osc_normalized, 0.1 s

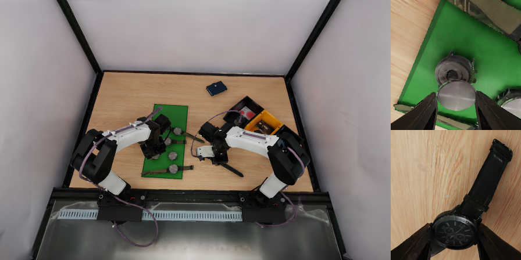R 174 -107 50, 0 -1 -100, 99 12 0, 44. L 195 179 41, -2 2 -100, 48 -88 -3, 38. Camera -203 19 972, 50 -2 -87, 1 -100 3

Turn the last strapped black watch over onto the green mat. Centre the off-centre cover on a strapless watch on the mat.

[0.023, 0.017, 0.079, 0.119, -0.003, -0.166, 0.28, 0.000, 0.001, 0.002, 0.000, 0.000, 0.000, 0.28]
